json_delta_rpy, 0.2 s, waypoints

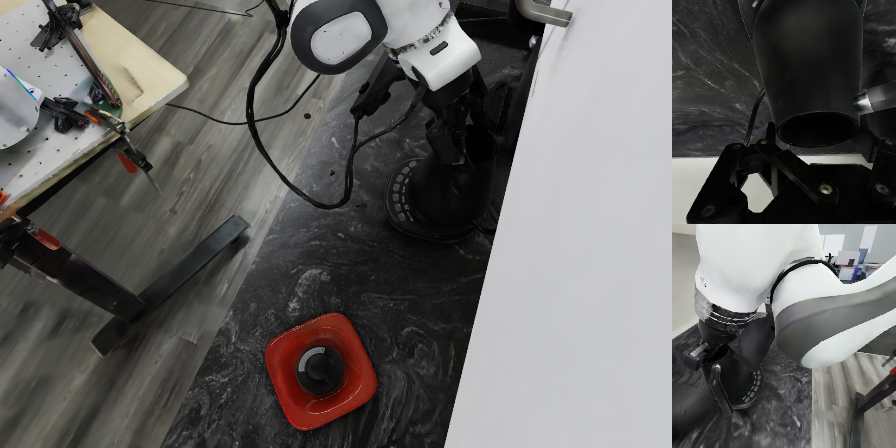R 738 449 182, 56 16 -81, -28 96 0, 80. Camera 844 22 714, -30 33 -90, 75 66 -1

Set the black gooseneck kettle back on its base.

{"arm": {"position": {"x": -1.4, "y": -1.0, "z": -1.6}, "rotation": {"roll": 0.5, "pitch": 0.3, "yaw": -0.4}, "grip": 1.00}}
